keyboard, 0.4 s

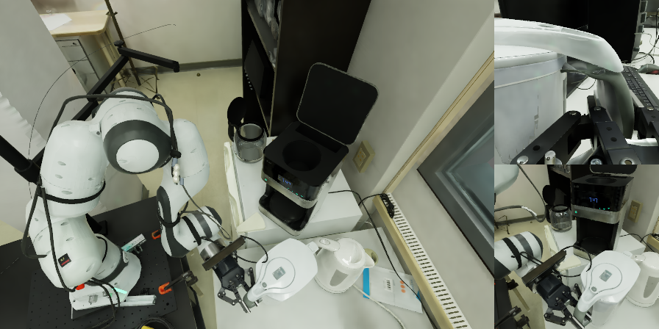R 12 855 126, 60 8 -80, -80 1 -60, 26. Camera 943, 0 80 61, 100 0 0

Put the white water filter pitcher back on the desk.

> d1 f14 s1 k1 x26
